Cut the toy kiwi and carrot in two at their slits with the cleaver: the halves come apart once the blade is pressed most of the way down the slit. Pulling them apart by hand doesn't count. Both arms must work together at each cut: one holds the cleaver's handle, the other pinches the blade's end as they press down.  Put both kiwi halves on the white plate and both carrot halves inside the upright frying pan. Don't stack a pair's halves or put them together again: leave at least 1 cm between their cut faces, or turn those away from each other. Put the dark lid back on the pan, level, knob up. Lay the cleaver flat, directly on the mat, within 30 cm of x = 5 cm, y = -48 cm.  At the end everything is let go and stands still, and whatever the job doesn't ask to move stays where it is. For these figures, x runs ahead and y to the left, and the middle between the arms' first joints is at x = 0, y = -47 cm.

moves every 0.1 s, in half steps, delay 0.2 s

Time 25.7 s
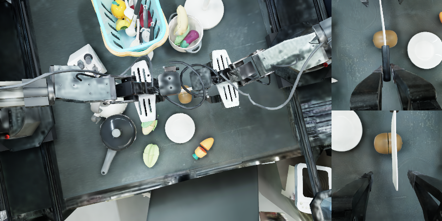C587 R528661275461592491479500598033 L500655272552585509517500401011

R500516500500500500480 L501518488
R501512496 L500514492
R501506496 L499510494
R501502496 L499504494
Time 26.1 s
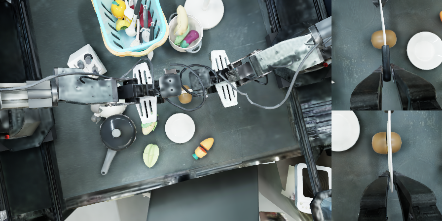C587 R528663276461592492479500598002 L501657271552585509517500401011

R499500496 L499504494
R499500496 L499504494
L499502496
R501498496 L497502493
R501498496 L499502496
L499502496
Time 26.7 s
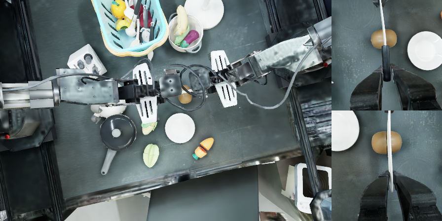C587 R528664276461592492479500598002 L501658271552585509517500401011

hold
hold
hold
hold
